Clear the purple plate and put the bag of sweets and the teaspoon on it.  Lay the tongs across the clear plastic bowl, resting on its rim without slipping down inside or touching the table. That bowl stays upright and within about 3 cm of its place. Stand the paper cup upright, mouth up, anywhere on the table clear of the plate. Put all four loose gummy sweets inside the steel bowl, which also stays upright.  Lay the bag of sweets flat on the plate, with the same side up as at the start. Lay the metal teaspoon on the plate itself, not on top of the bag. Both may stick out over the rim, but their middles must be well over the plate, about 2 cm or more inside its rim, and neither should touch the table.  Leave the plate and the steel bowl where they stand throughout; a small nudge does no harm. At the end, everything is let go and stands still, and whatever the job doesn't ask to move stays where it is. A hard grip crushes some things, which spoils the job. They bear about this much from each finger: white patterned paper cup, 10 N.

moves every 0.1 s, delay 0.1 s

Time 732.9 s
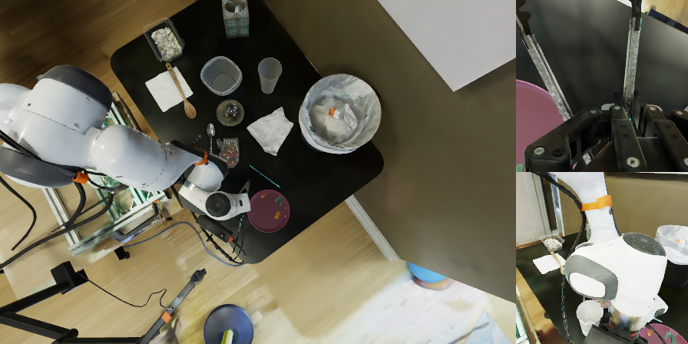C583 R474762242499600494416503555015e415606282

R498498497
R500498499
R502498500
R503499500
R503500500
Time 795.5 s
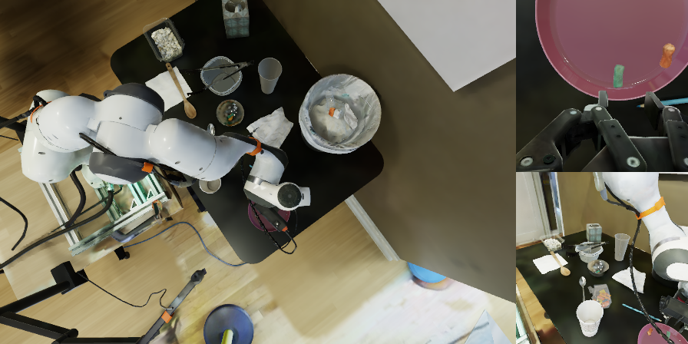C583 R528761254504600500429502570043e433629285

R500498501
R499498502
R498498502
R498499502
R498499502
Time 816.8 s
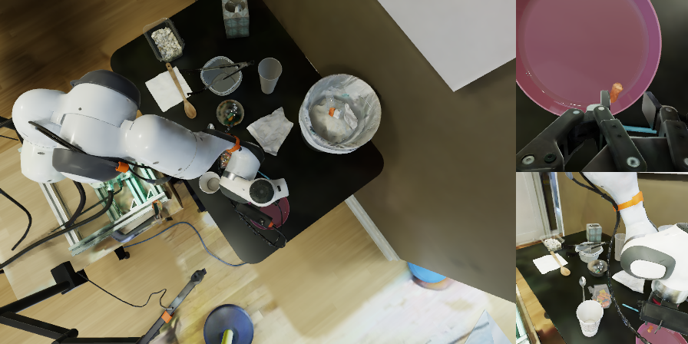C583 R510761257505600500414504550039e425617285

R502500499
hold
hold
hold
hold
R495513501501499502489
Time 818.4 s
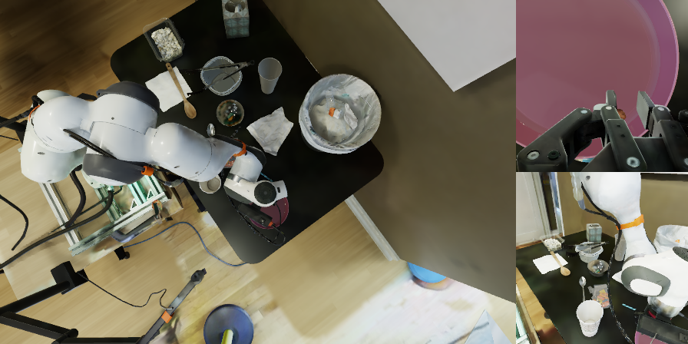C583 R508775256499600500414499550028e432627285

R501502502
R500502502
R500502503
R499502503
R499502503
R499502502
R499502501
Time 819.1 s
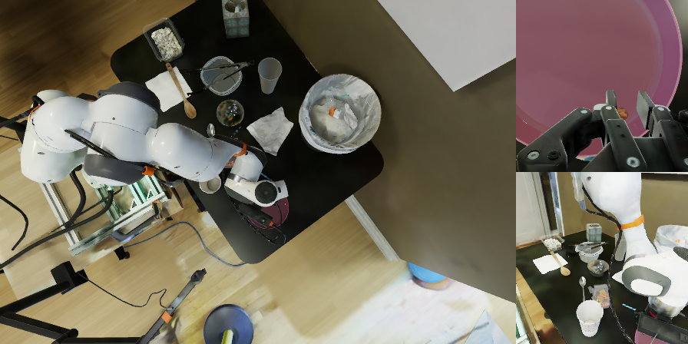C583 R508775256500600500414500550028e432627284

R498501501501500501473
R498501501500499501473
R498502501500499501477
R497502501500499501487
R497501500
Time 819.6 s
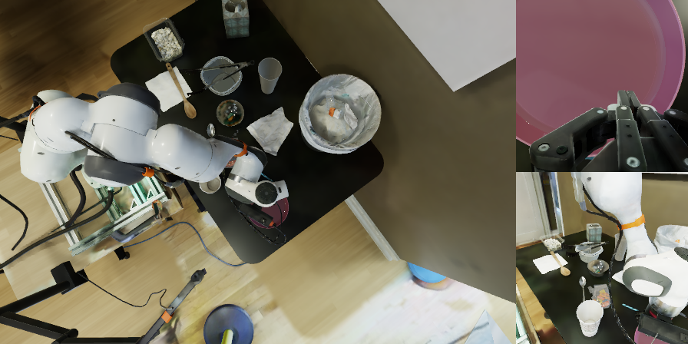C583 R509775257500600501414499550003e432627284

R497501500
R497501500
R497501500
R497501500
R497501500
R497501500
R497501500
R497501500
R497501500
R497501500
R497501500
R497501500
R497501500
R497501500
R497501500
R498496500
R498492500
R499478501
R499465501500499499500
R502454503499499496538
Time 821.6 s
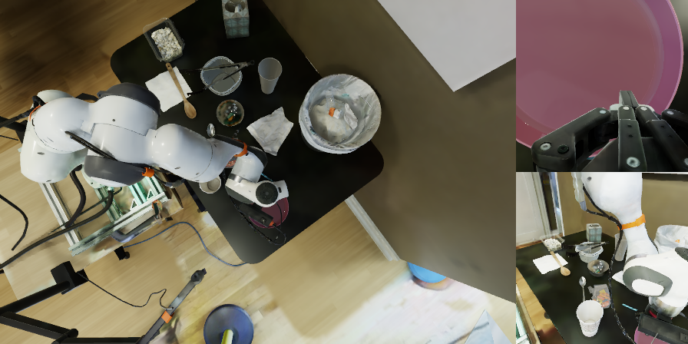C583 R508775257499600502414498550001e432626284

R503446505499499493538
R498454505499499494534
R494466504499499495525
R493477502498499497515
R494485501498499497506
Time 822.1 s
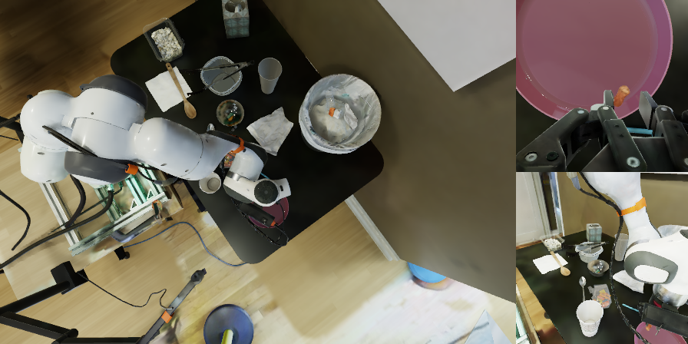C583 R511764258503600502414501550036e428620285

R496488500498499497500
R497488499498499497500
R498488499498499497500
R498489499
R499493498
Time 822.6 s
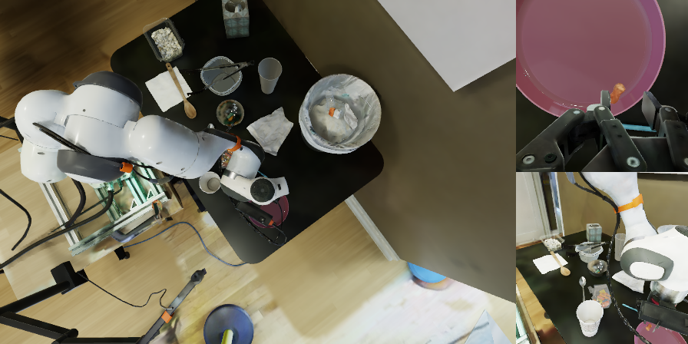C583 R510762259505600501414503550038e426618285

R499497498
R500501497
R501503498
R501503498
R502503499
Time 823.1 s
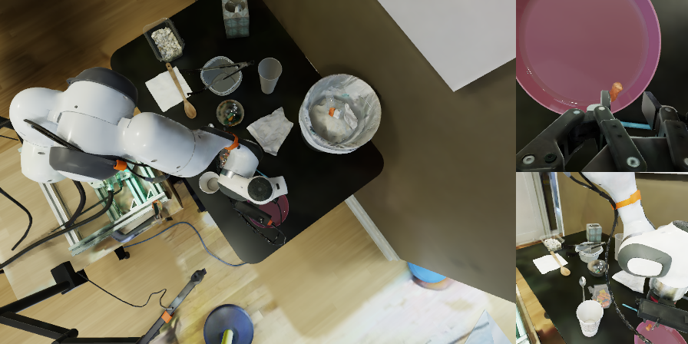C583 R509760259506600501413505550038e425616286

R502503499
R502503499
R502503499
R502503499
R502503499
R503502499
R503501500
R503500500
R503499500
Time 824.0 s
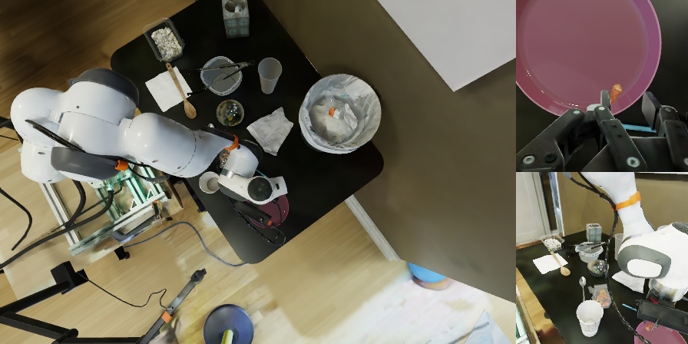C583 R509761258505600500413505550038e425616286

R502500500
hold
hold
hold
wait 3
R497513500500501502489
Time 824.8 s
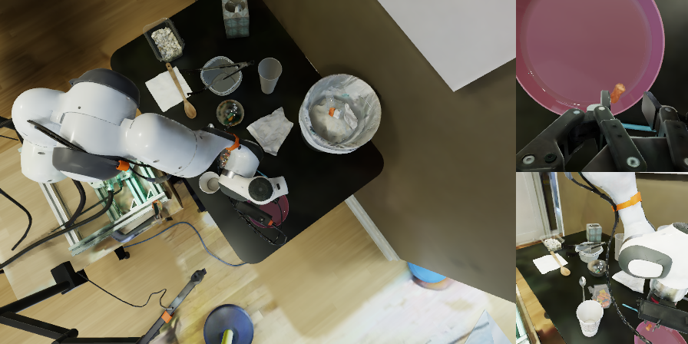C583 R509761258506600500413505549038e426617286

R494526500500501504489
R494535500500501505493
R496539500500501505500
R499533500500501504500
R502527500
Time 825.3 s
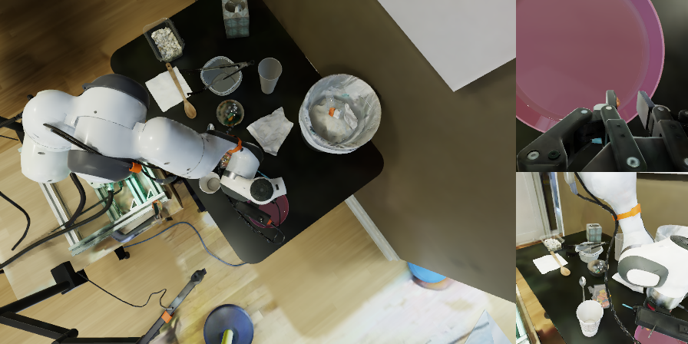C583 R507770258501600500413501549028e429622285

R504515501
R504507501
R503503502
R502502502
R501502502
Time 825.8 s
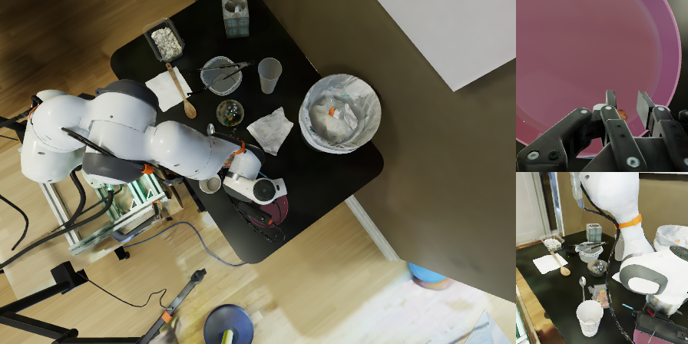C583 R507775258500600500413500549028e432626285

R501502502
R500502502
R500502502
R500502502
R500502502
R500502502
R500502502
R500502502501500500473
R500502502501500500473
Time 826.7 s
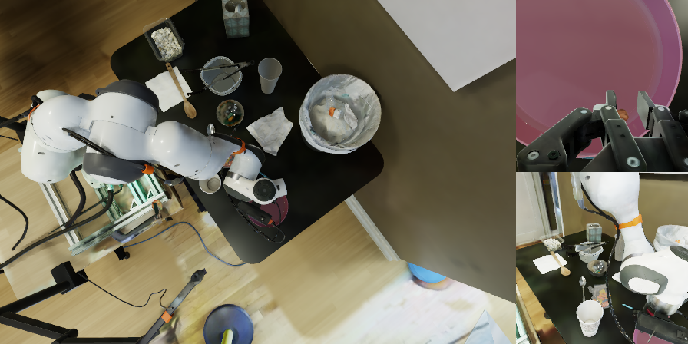C583 R508775258500600500413500550026e432626285

R499502502501500500477
R497502501501500501487
R497501500
R497501500
R497501500
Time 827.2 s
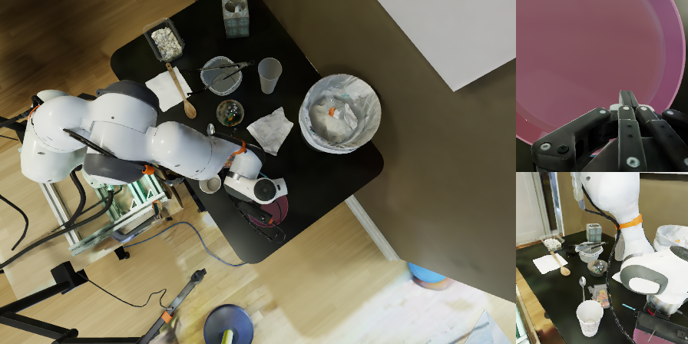C583 R508775258500600500413500550001e432626285

R497501500
R497501500
R497501500
R497501500
R497501500
R497501500
R497501500
R497501500
R497501500
R497501500
R497501500
R497501500
R497501500
R498497500
R499492501
R499479501
R499466501500500500500
R500454504500500497538
R500445506500500494538
R495454506500500496534
R491466506500500498525
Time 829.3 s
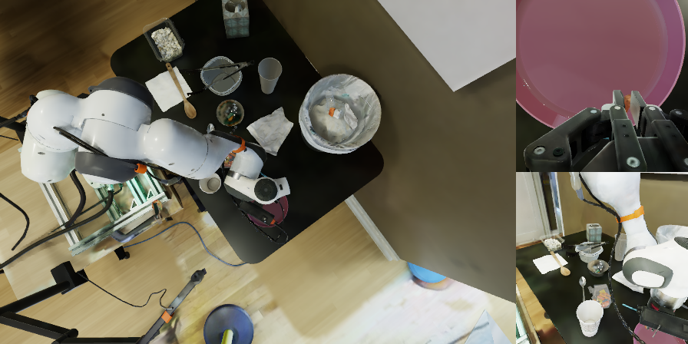C583 R511768259504600500414503550018e430623285

R489478504500500499515
R489485503500500500506
R490488503
R491487503
R493487502
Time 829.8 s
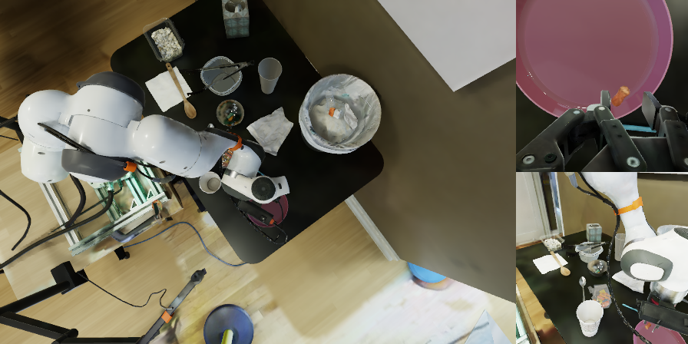C583 R510764260504600501414503550038e427619286

R495489501
R497493499
R498498498
R500501498
R501503498
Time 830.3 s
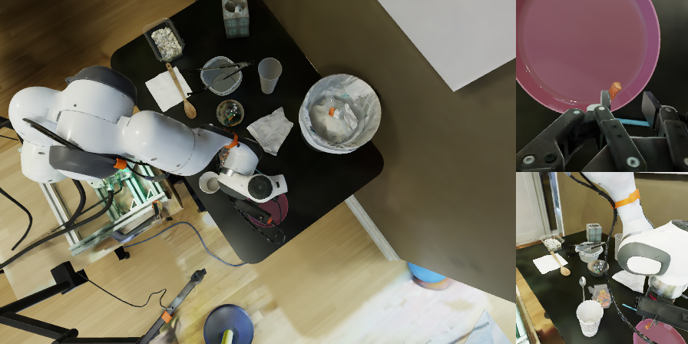C583 R508760260505600501414504550038e425616286

R502503499
R503503499
R503503499
R503503499
R503503499
R503503499
R503503499
R503502499
R504501499
R504501500
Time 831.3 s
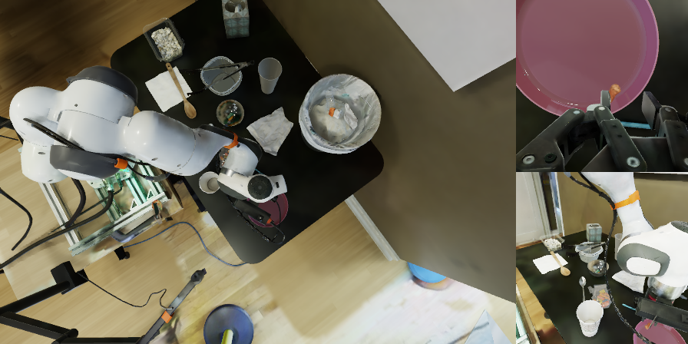C583 R508761260504600501414503550038e425616286

R503500500
hold
hold
hold
hold
R497513499500500502489
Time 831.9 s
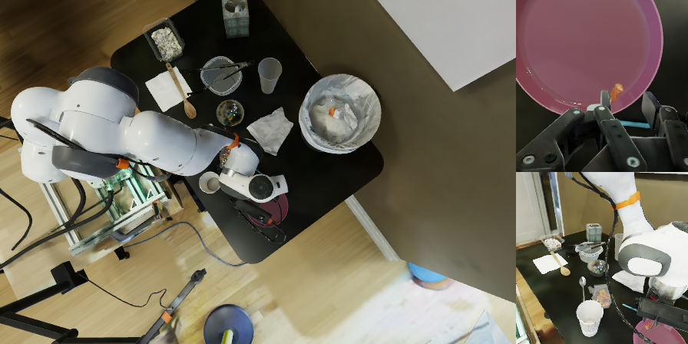C583 R509761260505600501414504550038e425617286

R494527498501500504489
R494536498501500505493
R496539498501500505500
R499534498501500504500
R502526498
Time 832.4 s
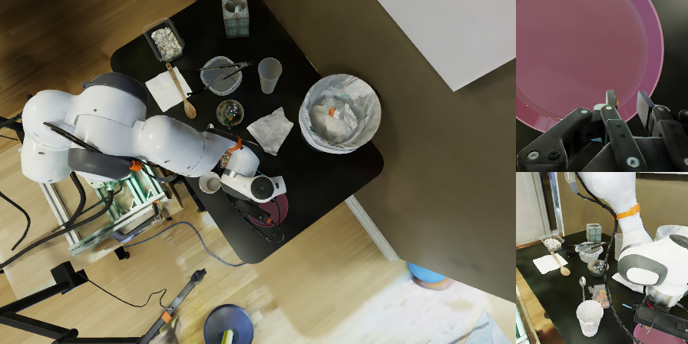C583 R506770260500600500413500550028e429621286

R503515499
R503507499
R502502500
R501502500
R500502500
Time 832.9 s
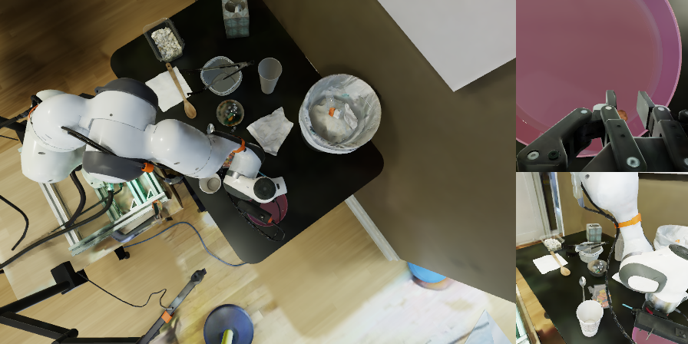C583 R507775259499600500413499550028e432626286

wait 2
R499502500
R499502501
R499502501
R499502501
R499502501
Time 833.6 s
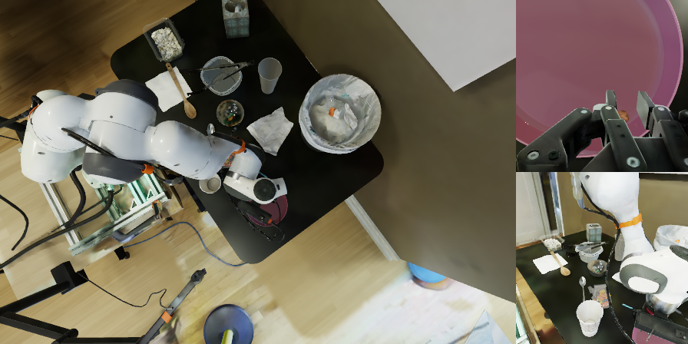C583 R507775259499600501414499551028e432626285

R498502501500499501473
R498502501500499501473
R498502501500499501477
R497502502500499501487
R497502502
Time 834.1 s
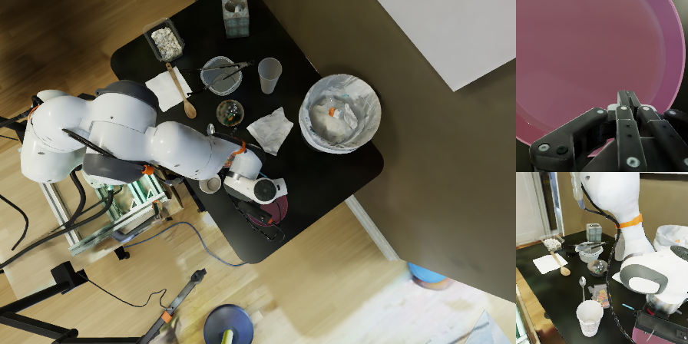C583 R508775259500600501414499551003e432626285

R497501502
R497501502
R497501502
R497501502
R497501502
R497501502
R497501502
R497501502
R497501502
R497501502
R497501502
R497501502
R497501502
R497501502
R497501502
R498501498
R499501495
R500501492
R501500489
R502500486
R502500484
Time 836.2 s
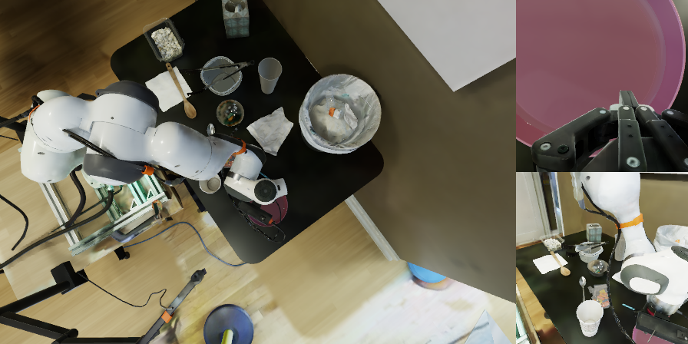C583 R508775259499600501413499550001e432627285

R503500483
R504500484
R504500486
R504500487
R504500486
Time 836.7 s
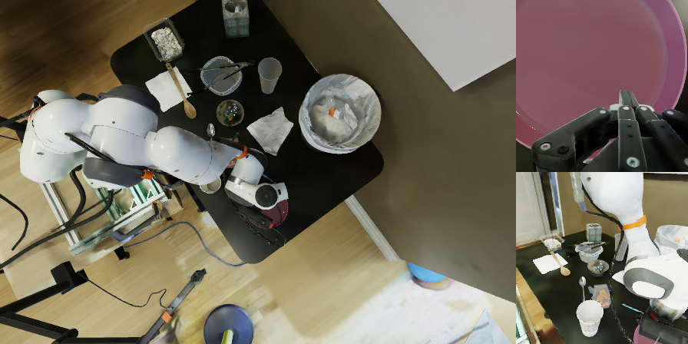C583 R508775255499600502413498550001e432627283

R504500487
R503500489
R502500491
R502500493
R502500493
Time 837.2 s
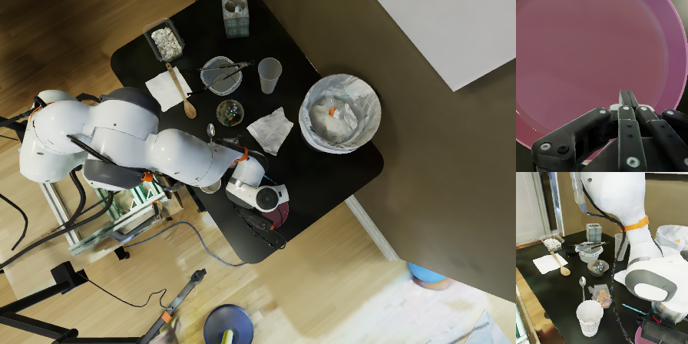C583 R509775253499600502414498550001e432628282

R500500500500500500500
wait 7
R501500497
R502500494
R503500491
R504500488
R504501489
R504501488
R505501487
R504501489
R503501491
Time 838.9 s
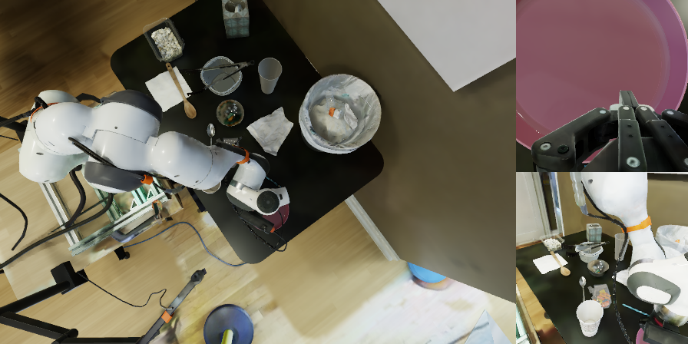C583 R509775251499600502414498550001e432628281

R503502493
R502501494
R502501494
R500500500
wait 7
R500491500
R500483500
R502475503500501500536
R503467507500503500536
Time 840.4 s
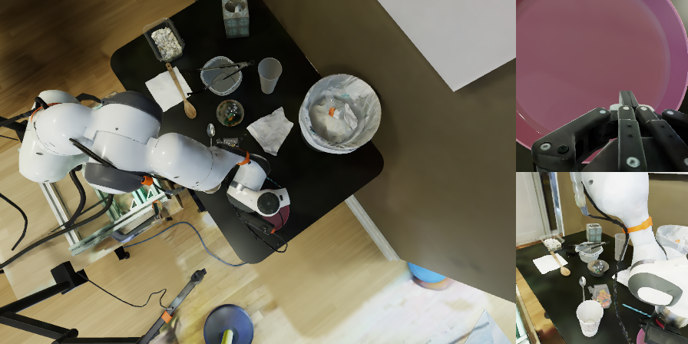C583 R510775250499600502414498550003e432628281

R508463517499507499532
R512461526498511499523
R512464531497513499513
R510468531496513500505
R505475520497510500500
